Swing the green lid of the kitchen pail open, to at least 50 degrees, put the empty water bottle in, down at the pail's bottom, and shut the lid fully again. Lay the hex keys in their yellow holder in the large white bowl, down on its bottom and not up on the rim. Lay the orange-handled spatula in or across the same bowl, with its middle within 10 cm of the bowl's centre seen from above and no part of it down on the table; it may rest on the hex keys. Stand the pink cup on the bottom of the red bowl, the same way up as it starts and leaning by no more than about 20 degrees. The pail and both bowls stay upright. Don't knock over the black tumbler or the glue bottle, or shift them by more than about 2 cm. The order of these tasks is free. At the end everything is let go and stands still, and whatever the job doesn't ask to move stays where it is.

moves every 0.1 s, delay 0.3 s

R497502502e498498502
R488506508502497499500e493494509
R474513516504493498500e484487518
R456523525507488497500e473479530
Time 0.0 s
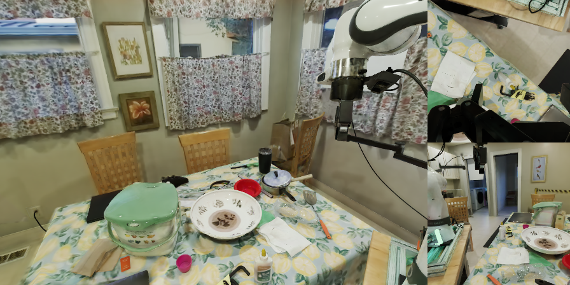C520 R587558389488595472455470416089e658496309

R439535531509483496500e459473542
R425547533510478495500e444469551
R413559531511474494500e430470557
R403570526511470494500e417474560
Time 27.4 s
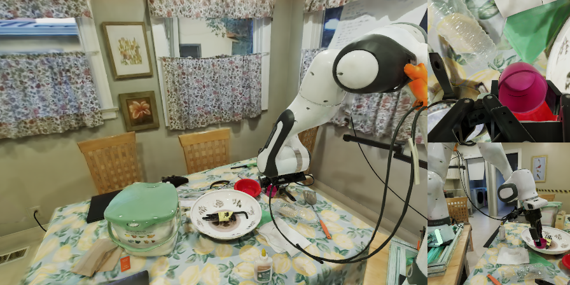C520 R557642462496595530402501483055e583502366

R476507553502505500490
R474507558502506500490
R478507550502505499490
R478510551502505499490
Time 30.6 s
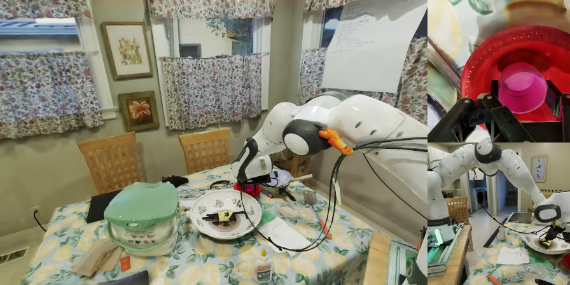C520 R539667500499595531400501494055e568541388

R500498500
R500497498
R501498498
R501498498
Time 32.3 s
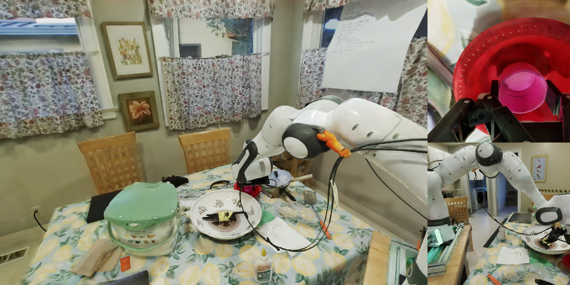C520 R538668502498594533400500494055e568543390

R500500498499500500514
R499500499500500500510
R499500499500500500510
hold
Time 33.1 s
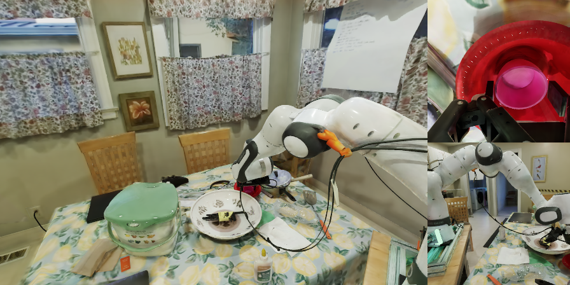C520 R539668502499594533400501494065e568541389

R513434486
R518428484497501499500
R526440477495502500500
R533455471494502500500
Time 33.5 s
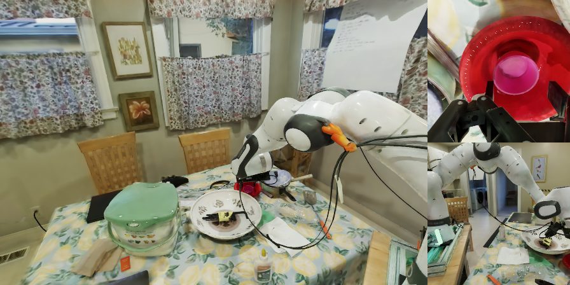C520 R538657500498594534400501494065e569533385

R535470468494501500500
R537484464495501499508
R538492462495500499508
R537496462495499499506
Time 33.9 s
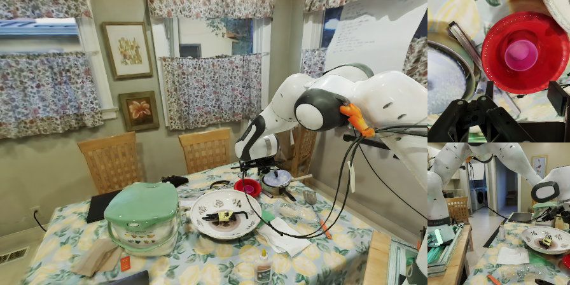C520 R546640494499596529400500497065e573519379

R537499464496499499500
R537499466497499500500
R536499468498499500500
R536499469499499500509
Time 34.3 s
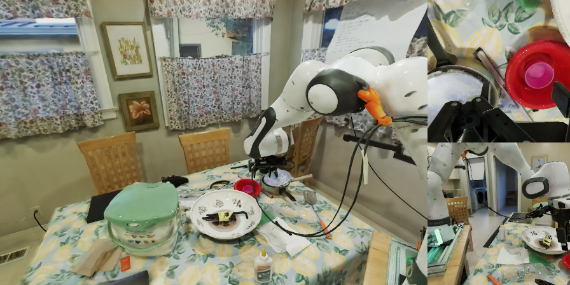C520 R556640482500597523400500499073e578511375

R535500470499499501509
R535500472499499501507
R535499473499500501500
R536499474499500501500
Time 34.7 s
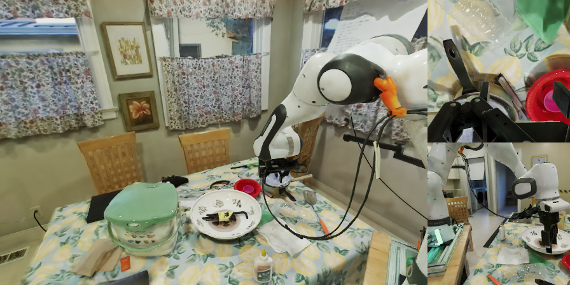C520 R567643471501599517400501500083e583505372

R536499476500500501500
R536499476500500502506
R537499476500500502506
R537499477500501502505
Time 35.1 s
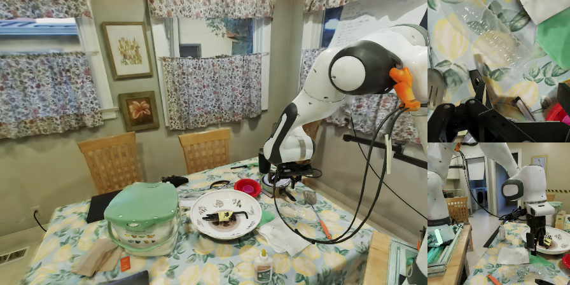C520 R577645459502599512400502501083e588501369

R537499478500501502500
R536499478500501502500
R536499479500501502500
R536499479500502502500
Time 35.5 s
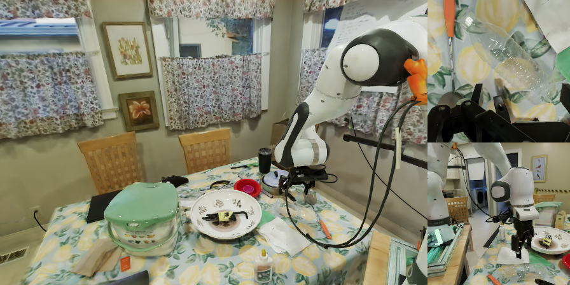C520 R587647448502600507400502502089e593497367

R537499480500502502500
R535498482
R527497491502501502500
R523496495502501502500
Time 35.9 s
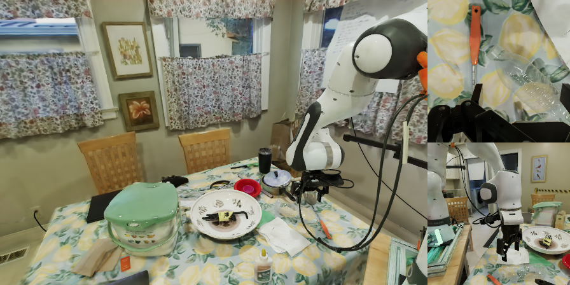C520 R597649438502600502400502503089e598494365

R520496499503501502500
R520496501503501502500
R519496503503501501500
R517496505503501501500
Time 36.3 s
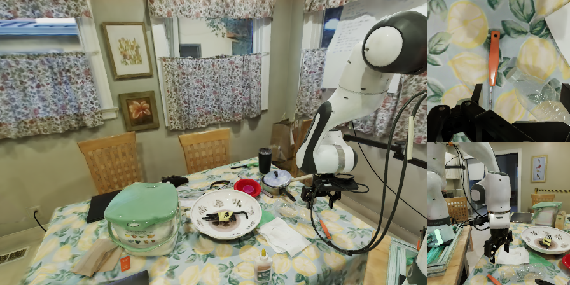C520 R603650430501600499400501504089e602493364

R515496508504501501500
R514496509504501501500
R514496510504501501500
R514496510504501501500
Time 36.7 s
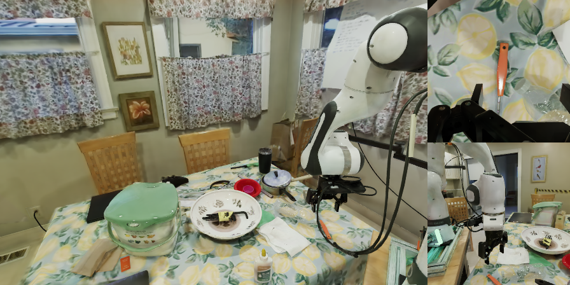C520 R607651426501600497400501504089e604492363

R514495511504501501500
R512495514505502501500
R510494516505502501500
R509494517505501501500
